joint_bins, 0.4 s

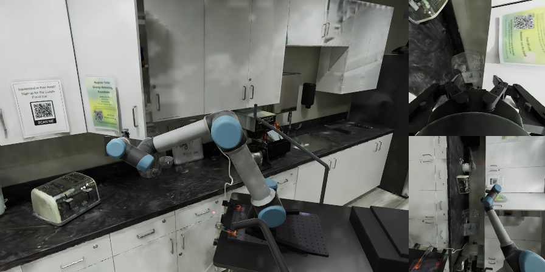R joints -169 -61 82 -142 -161 -33, 703 30 449, 34 -90 -27, 10 -25 96, 85. Camera 41 1129 901, 22 -92 -32, -97 -23 0

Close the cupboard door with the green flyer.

120 125 139 91 137 98 254
